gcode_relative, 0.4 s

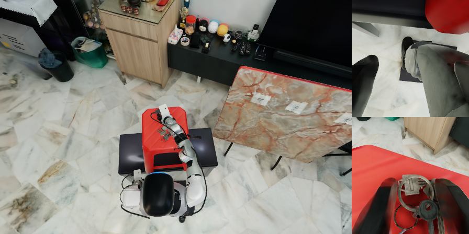R 490 28 509, 75 37 -55, 45 -89 0, 34. L 173 183 104, 43 -4 -90, 12 -99 10, 76. Camera -90 -41 1529, 48 -2 -88, -1 -100 1

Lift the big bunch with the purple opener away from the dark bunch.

T1 G91 G1 X0.8 Y4.9 Z-0.4 A0.3 B-0.6 C-0.5 S27.8
